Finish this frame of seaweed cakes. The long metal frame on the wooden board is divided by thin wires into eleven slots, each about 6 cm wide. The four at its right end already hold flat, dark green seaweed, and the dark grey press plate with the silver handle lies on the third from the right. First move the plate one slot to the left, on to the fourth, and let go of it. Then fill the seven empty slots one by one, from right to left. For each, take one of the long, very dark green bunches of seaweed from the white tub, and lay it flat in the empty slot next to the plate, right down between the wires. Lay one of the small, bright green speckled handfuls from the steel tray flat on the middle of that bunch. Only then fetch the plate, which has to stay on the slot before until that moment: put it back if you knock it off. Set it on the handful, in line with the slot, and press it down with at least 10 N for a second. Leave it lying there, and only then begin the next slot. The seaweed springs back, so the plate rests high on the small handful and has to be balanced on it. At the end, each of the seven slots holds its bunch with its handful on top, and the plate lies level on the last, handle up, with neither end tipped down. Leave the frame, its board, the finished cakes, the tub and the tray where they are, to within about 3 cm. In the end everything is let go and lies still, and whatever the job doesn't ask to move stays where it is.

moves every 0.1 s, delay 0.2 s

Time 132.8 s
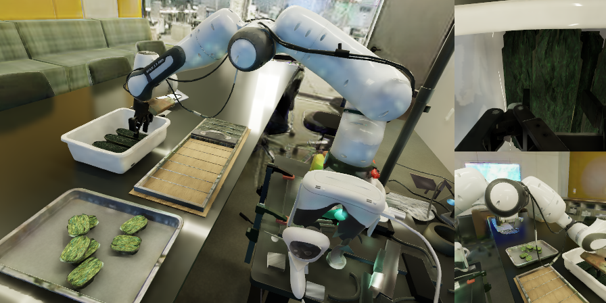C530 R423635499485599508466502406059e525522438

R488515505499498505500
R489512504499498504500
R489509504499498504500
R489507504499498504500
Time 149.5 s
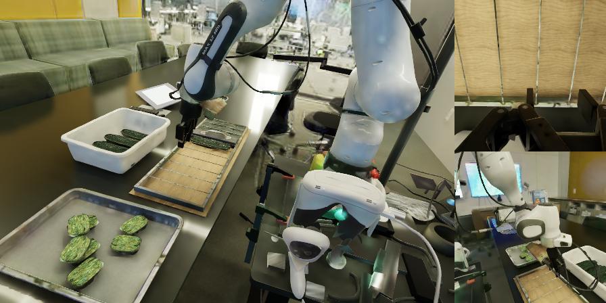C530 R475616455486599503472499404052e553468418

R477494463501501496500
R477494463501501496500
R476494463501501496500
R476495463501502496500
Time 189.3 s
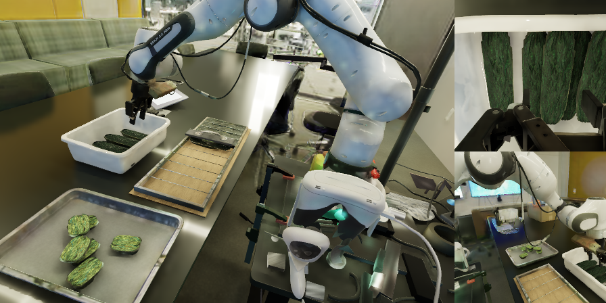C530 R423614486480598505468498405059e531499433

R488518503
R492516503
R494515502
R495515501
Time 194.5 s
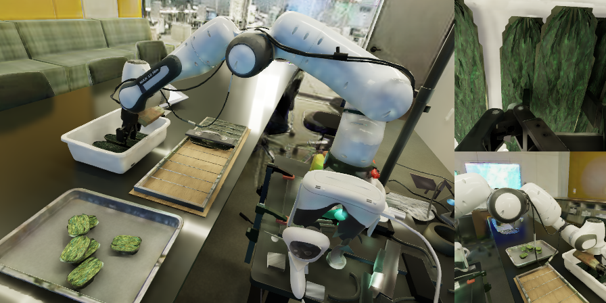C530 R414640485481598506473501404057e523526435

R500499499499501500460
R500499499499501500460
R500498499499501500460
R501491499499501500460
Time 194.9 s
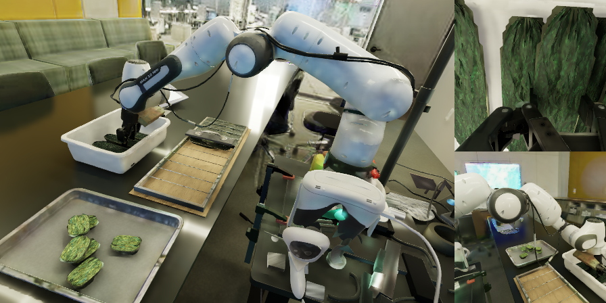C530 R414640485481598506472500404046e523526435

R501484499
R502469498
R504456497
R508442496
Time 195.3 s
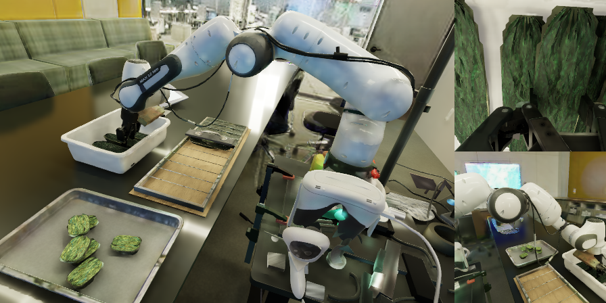C530 R413638485480598506472500404046e524525435

R513434494
R521431493499500497490
R528432493499500497490
R541448494499500496490
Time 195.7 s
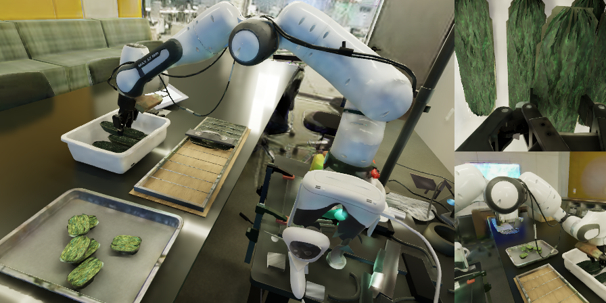C530 R410624486478597506472500404046e525517435

R553463496500499496490
R562481499500499496490
R566492501500499497490
R567497502
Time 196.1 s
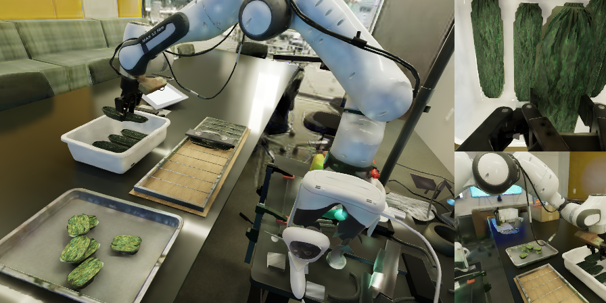C530 R416609486479598505472499404046e530502434

R566498501
R564496500
R563495498
R562494498
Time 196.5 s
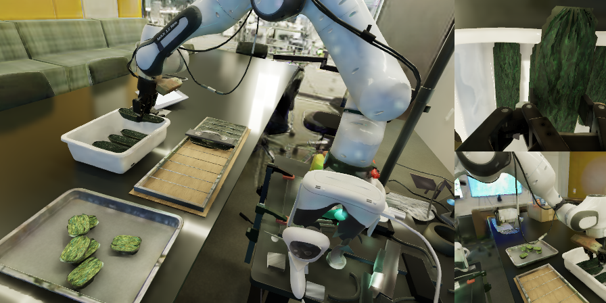C530 R432610488481598505472500404046e535492434

R561493497500498500490
R560493498
R559493498
R558493498
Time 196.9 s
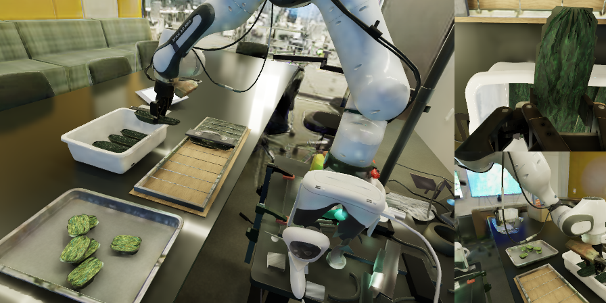C530 R447611490482598505472500404045e542484434

R558493498
R557494498
R557494498
R556497499
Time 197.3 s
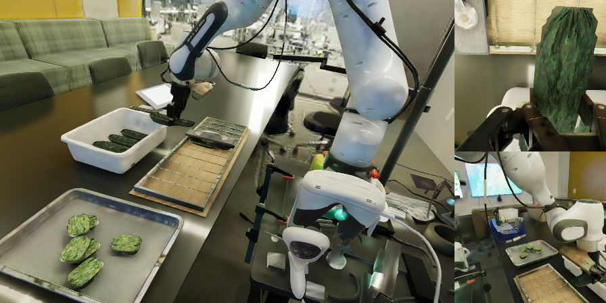C530 R462612492482598505473500404045e548478435

R554500499500498501490
R552506499
R549510500
R535506498
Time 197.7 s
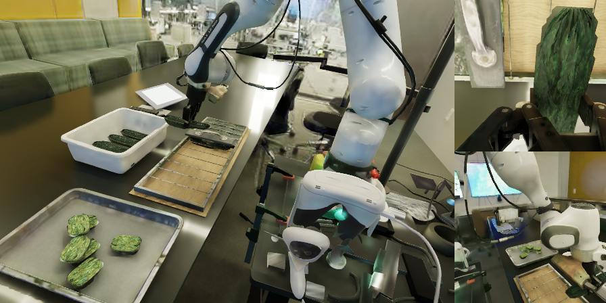C530 R475614493482598505473500404045e553474436

R529508498
R524509498
R522510499
R517507500
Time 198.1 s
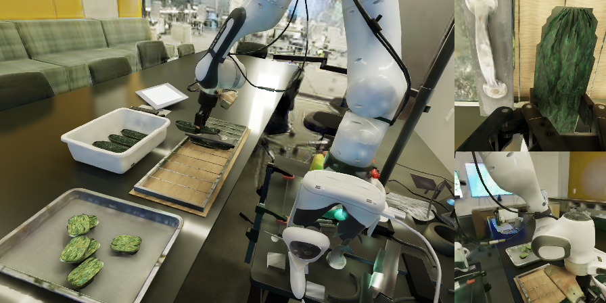C530 R487620494482598504474499403045e556473439

R515508501
R512508501
R511509501
R511509502
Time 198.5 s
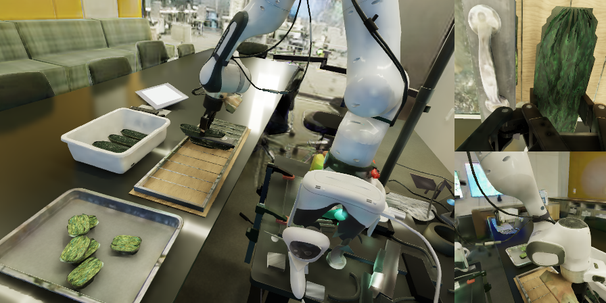C530 R491623494482598504474499403045e557474441

R510508502
R509507502
R509506502
R509506502
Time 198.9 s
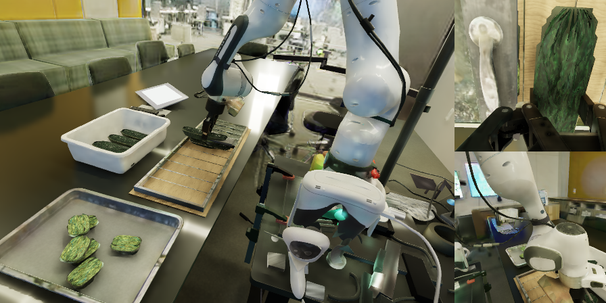C530 R494626494482598504474499403045e557475443

R507503502
R505501502
R503499501
R503499501
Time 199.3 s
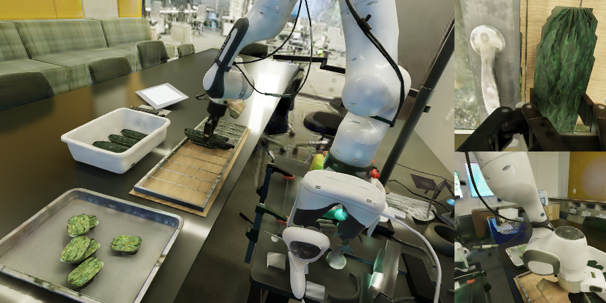C530 R496628495482598504474499403045e557476444

R503498501
R503499501
R503499500
R502498500
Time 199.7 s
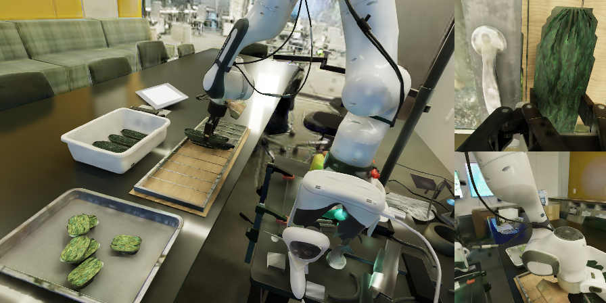C530 R496628495481598504474499403045e558476444

R501498499
R500498499
R500498499
R500498499
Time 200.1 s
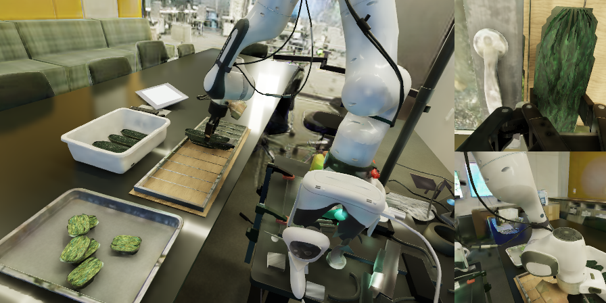C530 R496628495481598505474500403045e558476445

R500498500
R500498500
R500498500
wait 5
R500510500
R500518500500499500490
R499524500
R498523502
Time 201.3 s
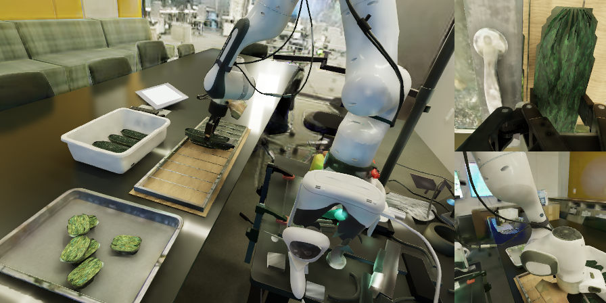C530 R497628495481598505474500403045e558476445

R497524503
R496523504
R494521505
R493520506
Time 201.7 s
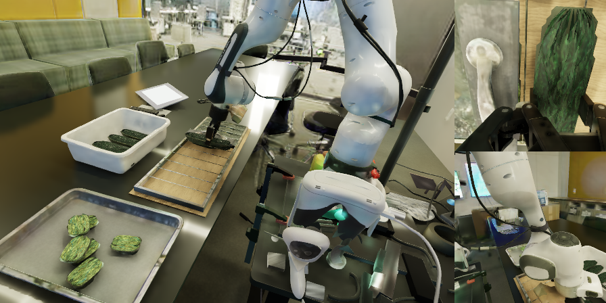C530 R498632493482598504475500403045e557478446

R492520507
R492520507
R492520507
R492518507
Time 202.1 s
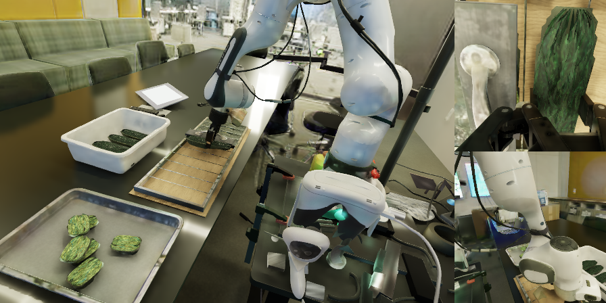C530 R498635493482598504475500403045e556480448

R493515506
R493512506
R493510506
R493509506
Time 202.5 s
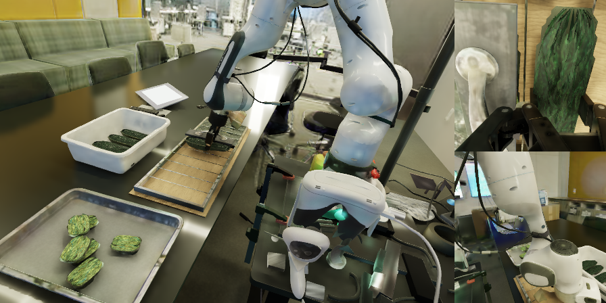C530 R498638493482598504475500403045e555482449

R493509506
R495509505
R496507503
R498504502
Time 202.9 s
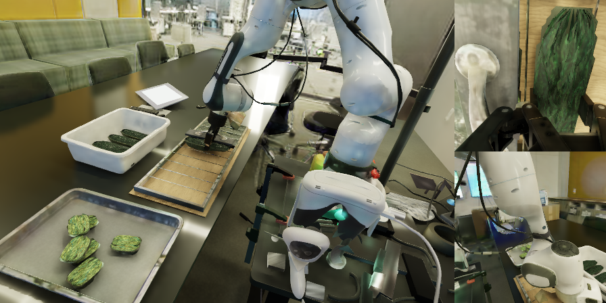C530 R497638494481598505475500403045e554483450

hold
hold
R501498499
R501498499
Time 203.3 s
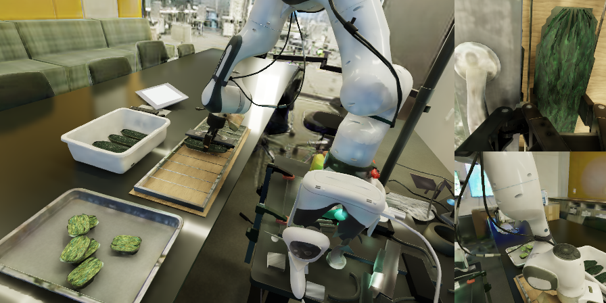C530 R496641495481598505475500403045e553485451

R501498499
R501498499
R501498499
R501498499
R501498499
R501498499
R501498499
R501498499
R501498499
R501498499
R501498499
R502498499
R502499499
R502499499
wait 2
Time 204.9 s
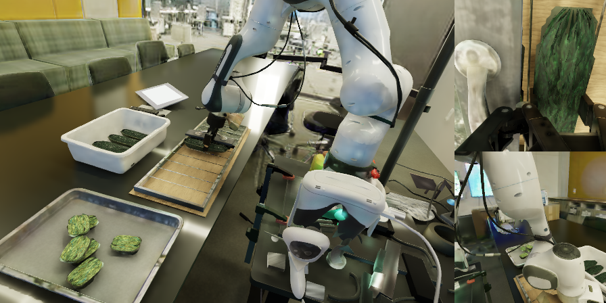C530 R496640495481598505475500403045e553484451

hold
hold
R500500500500500501514
R500500500500500501507
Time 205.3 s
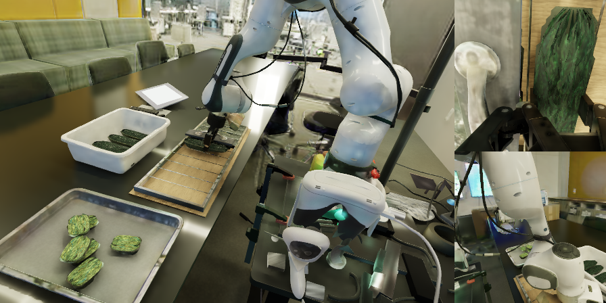C530 R496640495481598505475500403045e554484451

R500500500500500501507
hold
R499493500
R499486498
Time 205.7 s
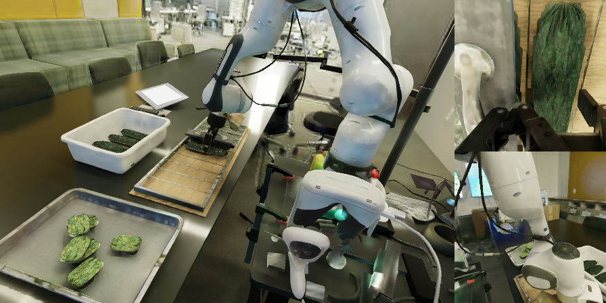C530 R496640495481598504475499403052e554484451

R498472495
R498461491
R495457480
R494457470499500498500
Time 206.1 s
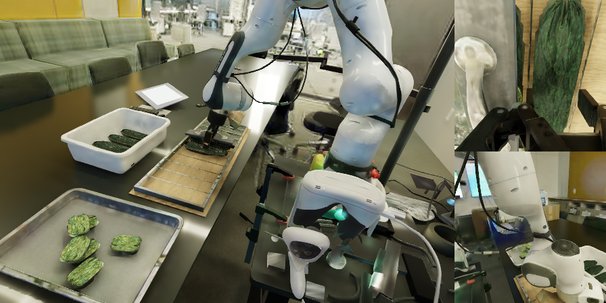C530 R496636495479598505476500403052e555481450

R492468460499500497500
R490480453499500496500
R490491450499500496500
R490499451499500496500
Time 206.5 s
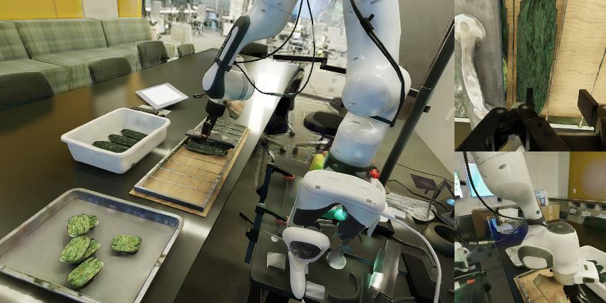C530 R493625490479598506478501403052e558474442

R489502454499500496500
R489502456499500496500
R488502457500500496500
R487501457500499496500
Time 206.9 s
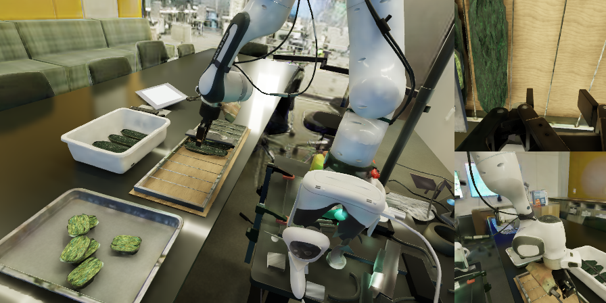C530 R489623473481598504480500402052e556471432

R487501457500499496500
R487501457500499496500
R487501457500499496500
R487501457501499496500
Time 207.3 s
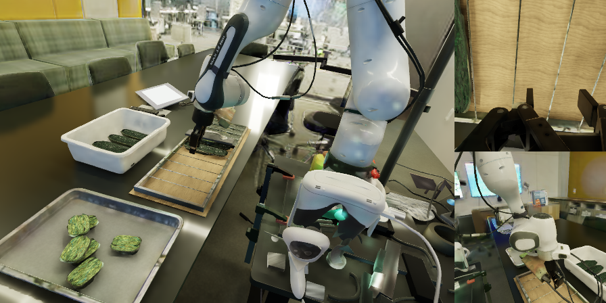C530 R485624461483599503482500402052e553470426

R487501457501499496500
R487502457501500496500
R487502457500500496500
R487503458500499496500
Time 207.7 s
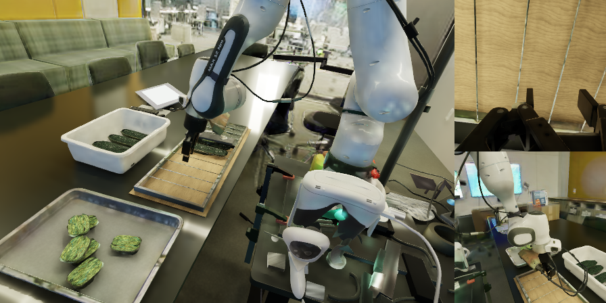C530 R480624446485599503485500401052e550470418

R485503459501499496500
R483503459501499496500
R482503459501499496500
R481504459501499496500
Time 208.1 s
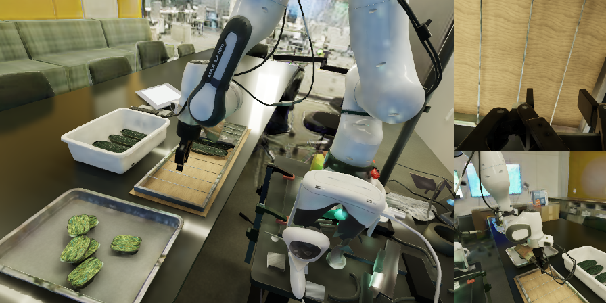C530 R477625431487599502487500401052e549470411

R480506460501499496500
R480507461502499496500
R479509461502500496500
R479511461503500496500
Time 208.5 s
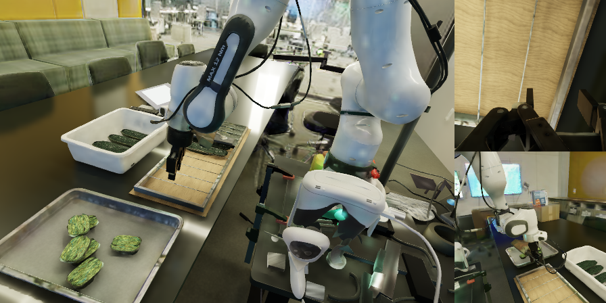C530 R473624417489599500489499401052e549470405

R478511461503499496500
R478512461503499496500
R477511461503499496500
R477511461503499496500
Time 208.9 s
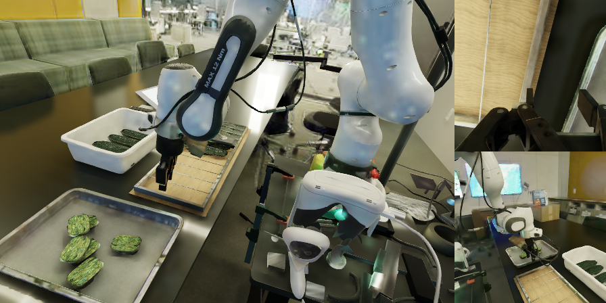C530 R469624403491600500491499400052e547472399

R477511461503499496500
R477512461503499496500
R478512461504499496500
R478513460504499496500
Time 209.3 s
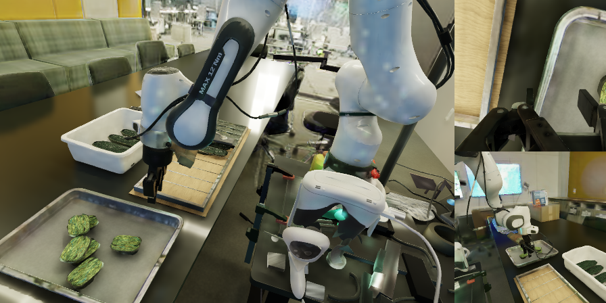C530 R465624391493600499494498400052e546474394

R482512473504500497500
R482512476504500497500
R484512479504500497500
R484512479504500497500
